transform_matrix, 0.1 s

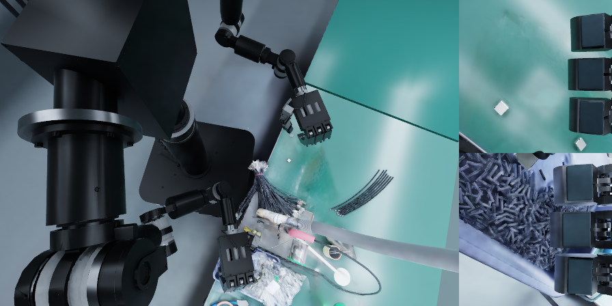R 322 -450 15, -11 -19 -98, 28 94 -21, 14, tips -110 -73 125, -90 -88 120, -67 -106 120, -45 -125 114. L 453 88 103, 0 12 -99, 92 -38 -5, 31, tips -112 68 129, -100 102 127, -78 123 128, -54 140 120. Base. Camera 253 -315 920, -6 31 -95, 98 19 0
right matrix: -0.954 0.280 -0.110 0.322 0.297 0.936 -0.189 -0.450 0.050 -0.213 -0.976 0.015; gripper: 0.014; thumb: -0.110 -0.073 0.125; index: -0.090 -0.088 0.120; middle: -0.067 -0.106 0.120; ring: -0.045 -0.125 0.114
left matrix: 0.380 0.925 -0.003 0.453 0.918 -0.377 0.123 0.088 0.113 -0.050 -0.992 0.103; gripper: 0.031; thumb: -0.112 0.068 0.129; index: -0.100 0.102 0.127; middle: -0.078 0.123 0.128; ring: -0.054 0.140 0.120
base: 0.000 0.000 0.000

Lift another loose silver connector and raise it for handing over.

right matrix: -0.954 0.280 -0.110 0.323 0.296 0.936 -0.188 -0.448 0.051 -0.212 -0.976 0.015; gripper: 0.013; thumb: -0.110 -0.073 0.124; index: -0.091 -0.088 0.120
left matrix: 0.379 0.925 -0.004 0.453 0.918 -0.376 0.124 0.088 0.113 -0.051 -0.992 0.103; gripper: 0.030; middle: -0.078 0.122 0.128
